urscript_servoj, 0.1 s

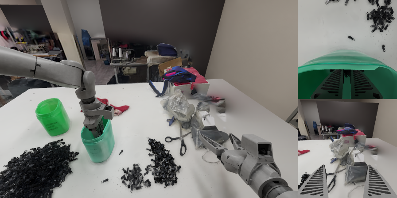R joints -142 5 8 -166 4 -25 8, 229 -255 213, 93 1 -36, 1 -100 -1, 119. L joints -49 56 140 -113 -33 39 -52, 317 285 99, -2 0 -100, -100 4 2, 21. Base. Camera -105 27 628, 83 0 -55, 0 -100 -1
servoj([-2.4787, 0.0840, 0.1450, -2.8959, 0.0761, -0.4356, 0.1351]) # right
rq_move(2) # right
servoj([-0.8505, 0.9803, 2.4481, -1.9733, -0.5694, 0.6846, -0.9109]) # left
rq_move(210) # left
set_base([0.000, 0.000, 0.0000])

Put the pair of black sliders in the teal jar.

servoj([-0.7917, 0.9664, 2.4417, -1.9499, -0.5694, 0.6752, -0.8714]) # left
rq_move(218) # left
set_base([0.000, 0.000, 0.0004])
